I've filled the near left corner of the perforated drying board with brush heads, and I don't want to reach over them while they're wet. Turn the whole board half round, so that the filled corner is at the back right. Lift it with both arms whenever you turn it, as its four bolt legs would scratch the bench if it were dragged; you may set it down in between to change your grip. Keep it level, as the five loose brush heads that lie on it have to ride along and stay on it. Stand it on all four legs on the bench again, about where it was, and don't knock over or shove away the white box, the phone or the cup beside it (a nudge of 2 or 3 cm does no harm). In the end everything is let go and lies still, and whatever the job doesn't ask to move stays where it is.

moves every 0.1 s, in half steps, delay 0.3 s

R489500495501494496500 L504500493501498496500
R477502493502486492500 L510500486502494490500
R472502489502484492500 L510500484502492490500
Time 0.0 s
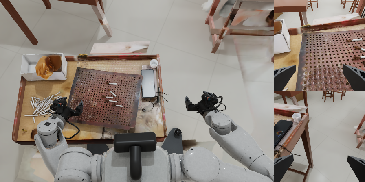C568 R571783359477558578596499528089e617707247 L416784353519559578597500476090e436770233

R472502489504486493500 L510502484502494490500
R470502489504486493500 L510502484502494490500
R468504488501486494500 L510502482502494490500
R468504486501488494500 L510500482504494491500
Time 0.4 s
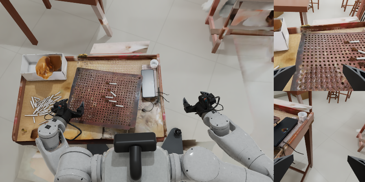C568 R567783357474557578593492537089e617707247 L419784351520557580598494480090e441769231

R468504486502488492500 L509502481502494490500
R476504490501490494500 L505502487501496494500
R478504491501492496500 L507502487501496494500
R474506488501490496500 L510502484504496493500e537492492
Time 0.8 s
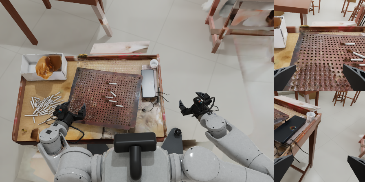C568 R561783355470557576588487545089e617706248 L421784348521553582598488483090e448768229

R468506486501490496500 L510502482504496493500
R468504486501490496500 L510502482502496492500
R468504486501490494500 L510502482502496492500
R470504489501490494500 L510502482502496492500
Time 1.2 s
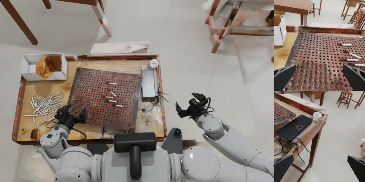C568 R556784354467557575585483550089e618706250 L423785345521550584598484485090e454766227

R468506488501490496500 L510502482504496493500
R480504491500494498500 L507502487e507482477
R480504489501492496500 L507504487501496494500e500482473
R476504488501490494500 L512504484499498494500
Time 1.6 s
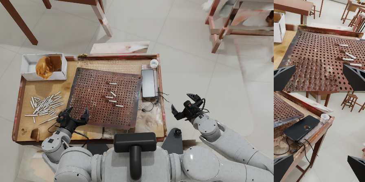C568 R550784352464557574580479555089e618706253 L425785342522547586597479487090e459764224

R470506487501488494500 L514504483500498492500
R468506488503488495500 L514502483502496490500
R470506489503488495500 L514504483502496490500e510474474
R468504486501488494500 L512504482502496492500e502472467
